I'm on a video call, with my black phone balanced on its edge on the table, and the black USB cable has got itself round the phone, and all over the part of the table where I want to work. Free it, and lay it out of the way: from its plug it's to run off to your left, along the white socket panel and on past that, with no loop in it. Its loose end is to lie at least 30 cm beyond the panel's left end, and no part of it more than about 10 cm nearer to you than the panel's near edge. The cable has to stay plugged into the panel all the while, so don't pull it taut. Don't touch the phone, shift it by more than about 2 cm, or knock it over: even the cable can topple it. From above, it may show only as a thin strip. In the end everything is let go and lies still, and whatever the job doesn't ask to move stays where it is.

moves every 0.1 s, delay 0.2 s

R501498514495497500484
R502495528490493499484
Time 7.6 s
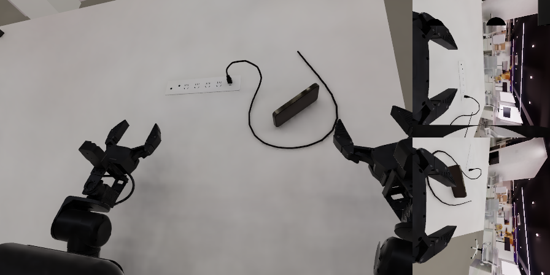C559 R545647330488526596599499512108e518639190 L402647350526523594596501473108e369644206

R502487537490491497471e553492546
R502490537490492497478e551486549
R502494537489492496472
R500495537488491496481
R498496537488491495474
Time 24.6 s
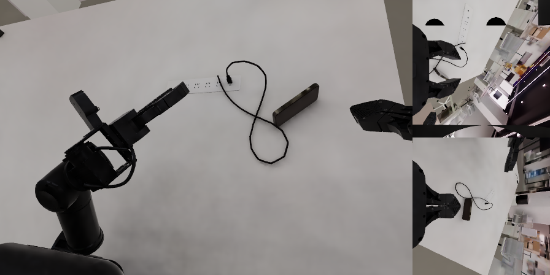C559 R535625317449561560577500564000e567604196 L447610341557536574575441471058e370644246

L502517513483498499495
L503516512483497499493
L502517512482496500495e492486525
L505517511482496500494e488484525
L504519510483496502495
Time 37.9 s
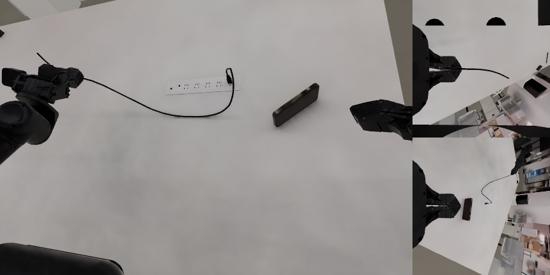C559 R535625317449562560577500564000e567604196 L339633395478570568543445571005e324583269

L465508513505496502497
L464508511504496502497
L464509509503496502497
L463509507502496502497e503510501
L463510504501496502497e503511501
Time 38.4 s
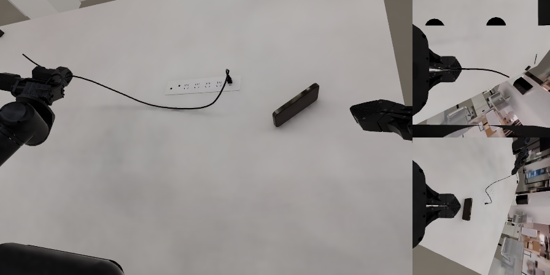C559 R535625317449562560577500564000e567604196 L322635403472562573541439568005e325585271

L463512502502496501497
L463513501502496502497
L464517499500496502497
L466518498500497502497
L467521497500497502497
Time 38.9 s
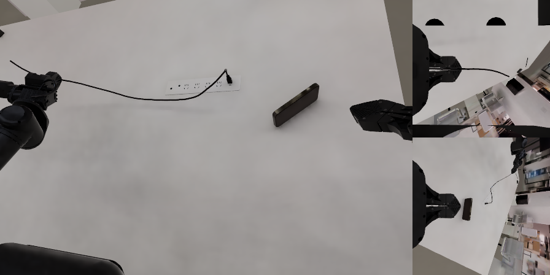C559 R535625317449562560577500564000e567604196 L305640405465558573539438568005e327589272

L469525496500497502497
L479531494499497501497
L487535491497497500497
L495534492496498499497
L497529493496499498497
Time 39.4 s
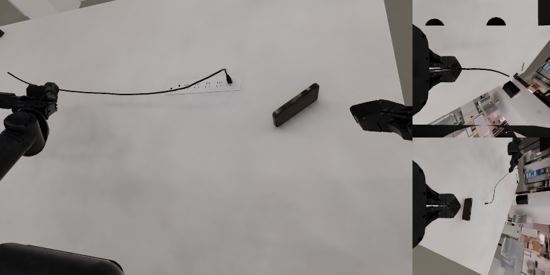C559 R535625317449562560577500564000e567604196 L293652404461558572537439570005e330593275

L498523494496499498497
L496513496
L498511497498499499497
L499512496498499498497
L500512496498500499497
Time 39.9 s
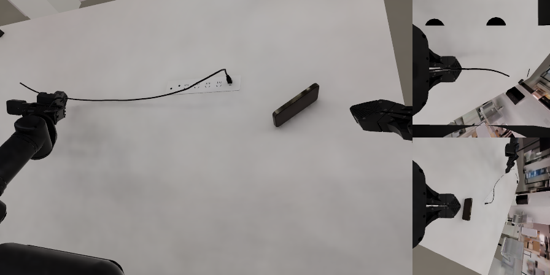C559 R535625317449562560577500564000e567604196 L292663402462563568535442573005e334596277

L499510496498500499497
L499509497
L499508497498499499497
L499509497
L499508497498500499497
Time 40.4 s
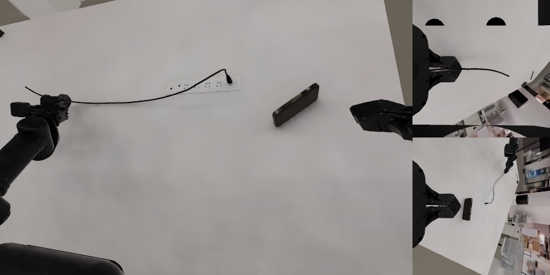C559 R535625317449562560577500564000e567604196 L293668401463566566533443575005e335597278

L498506498
L497502498e501505499
L498500499e500505498
L498502498
L499502499
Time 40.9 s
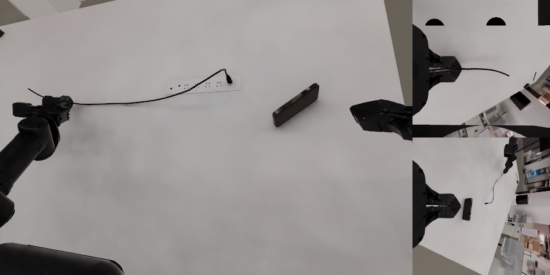C559 R535625317449562560577500564000e567604196 L293670401464567565533445576005e336598278

L498501499
hold
hold
hold
hold
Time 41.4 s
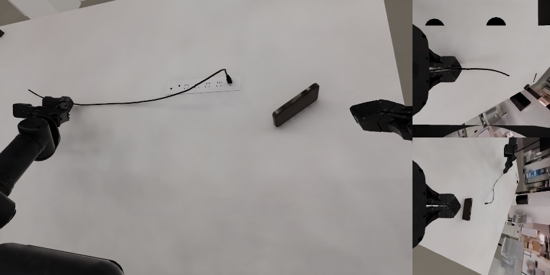C559 R535625317449562560577500564000e567604196 L293670400464567564533445577005e336599278

hold
hold
R500500500500500500540 L500501500500500500519
R500500500500500500540 L500500500500500500519
R500500500500500500540 L501500500500500500515
R500500500500500500524 L501500500500500500506
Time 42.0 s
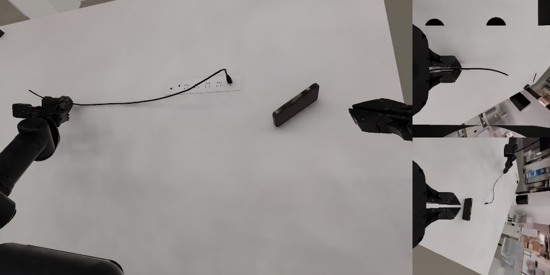C559 R535625317449562560577500564016e567604196 L293670400464567564533445577012e336599278

R500500500500500500513
R500500500500500500506
hold
hold
hold
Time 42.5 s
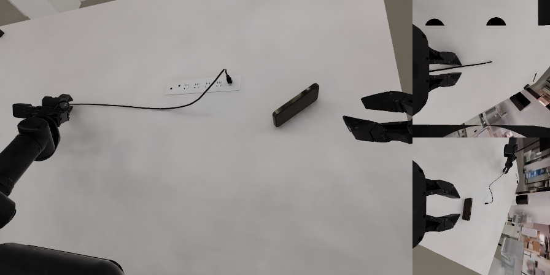C559 R535625317449562560577500564049e567604196 L293670401464567564533444576022e336599277

hold
L503487494500500500508
L506474488500500500508
L509471490501501500506
L514473490501501500515
L513473488500501499514
L510474489500501499510
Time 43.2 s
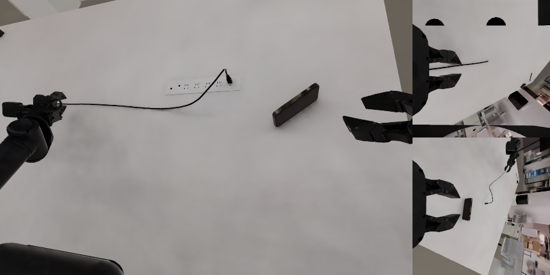C559 R535625317449562560577500564049e567604196 L294661396463567564532445577031e328594271

L507484494
L508488496501501500519
L506488494500500500519
L504487493500500500514
L505488496501501500505
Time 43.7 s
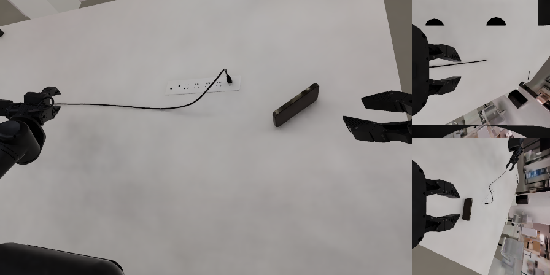C559 R535625317449562560577500564049e567604196 L298651391463567564532445577051e322589265

L504490497
L504492497
L503493497
L503493498
L502493498
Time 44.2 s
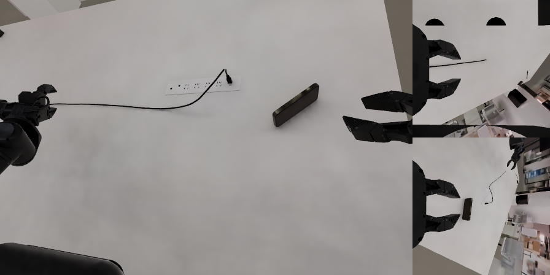C559 R535625317449562560577500564049e567604196 L299647388463567565533444576060e320587261

L502494499
L501496500
L501498500
hold
hold
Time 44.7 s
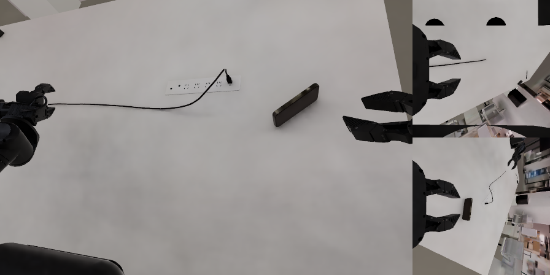C559 R535625317449562560577500564049e567604196 L300645387464567565533444576060e319586260

hold
hold
hold
hold
hold
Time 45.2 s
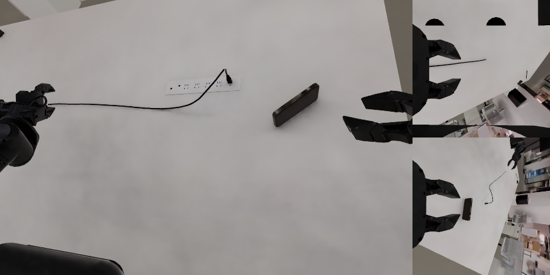C559 R535625317449562560577500564049e567604196 L300644387463567565533444576060e319586260

hold
hold
hold
hold
hold
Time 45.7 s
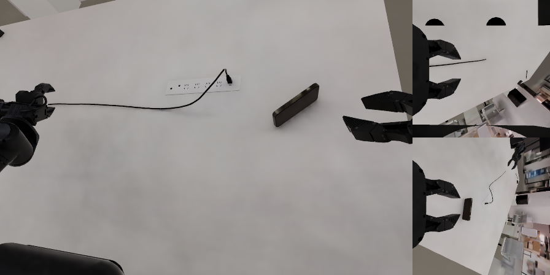C559 R535625317449562560577500564049e567604196 L300644387463567565533444576060e319586260

hold
hold
hold
hold
hold
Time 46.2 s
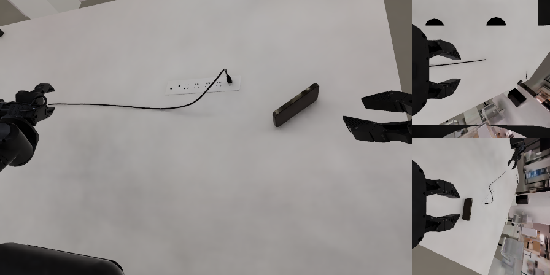C559 R535625317449562560577500564049e567604196 L300644387464567565533444576060e319586260

done
